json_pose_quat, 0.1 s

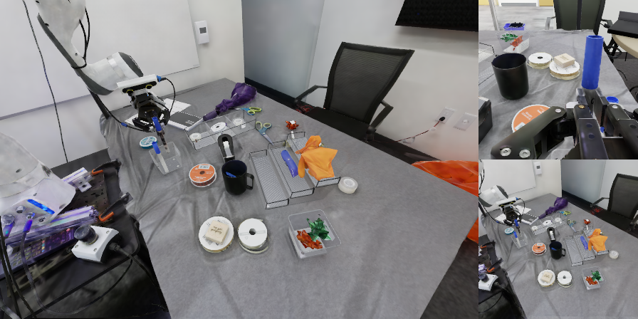R 384 -46 188, -4 -96 -27, -100 5 -1, 13. Camera 307 -658 536, 40 62 -67, 81 -58 -6
{"arm": {"position": [0.384, -0.046, 0.188], "rotation": [0.437, 0.548, -0.577, 0.419], "gripper": 0.013}}

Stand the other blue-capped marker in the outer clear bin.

{"arm": {"position": [0.393, -0.038, 0.190], "rotation": [0.441, 0.544, -0.574, 0.424], "gripper": 0.000}}
